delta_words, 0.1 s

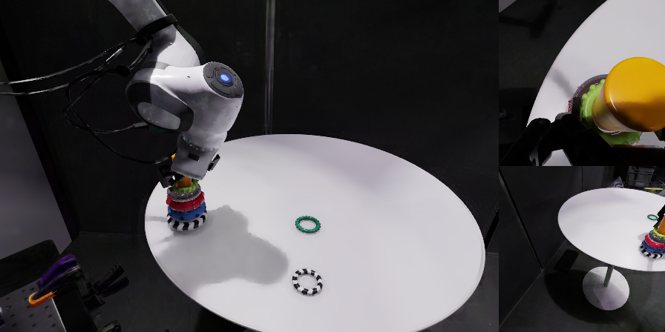R -166 375 606, -37 82 45, 78 0 63, 66. Camera 491, 0 48 88, 100 1 0

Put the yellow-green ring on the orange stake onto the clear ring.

R open 16
